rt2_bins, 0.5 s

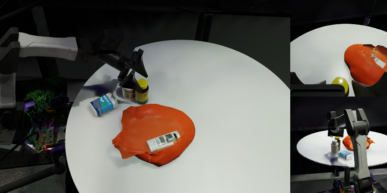R 512 106 108, 88 -19 -43, -22 -98 -1, 65. Camera 583 -723 1172, -4 58 -81, 100 8 1

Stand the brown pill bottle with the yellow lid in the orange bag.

0 128 128 128 128 128 128 30
